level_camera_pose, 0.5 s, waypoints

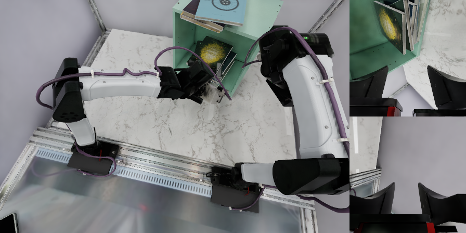R 390 413 254, 78 62 10, 59 -78 22, 51. L 76 529 423, 43 62 65, -29 78 -55, 86. Camera 717, 0 91 42, 100 0 0
R598603314578562510559422522051 L519632356543562565471578445086

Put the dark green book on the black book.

R598603314578562510559423522050 L512633350540564565469576443087
